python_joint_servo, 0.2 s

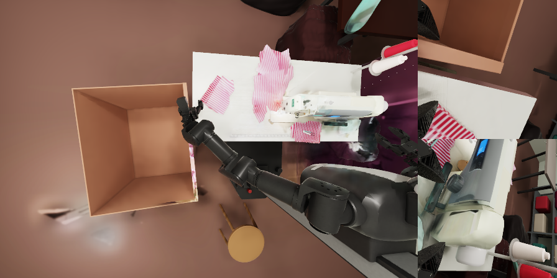R joints 31 -7 -59 -138 -1 43 78, 267 -440 232, 75 32 -58, 37 -93 -3, 92. L joints -16 32 37 -56 -4 47 -46, 426 640 0, 64 -4 -77, 25 -93 26, 92. Camera 237 655 965, -4 -13 -99, 1 -99 13
right.servo_j([0.548, -0.114, -1.034, -2.417, -0.025, 0.754, 1.367])
right.gripper.move(0.092)
left.servo_j([-0.273, 0.560, 0.648, -0.977, -0.070, 0.812, -0.810])
left.gripper.move(0.092)

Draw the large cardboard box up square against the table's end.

left.servo_j([-0.269, 0.556, 0.648, -0.988, -0.068, 0.821, -0.804])
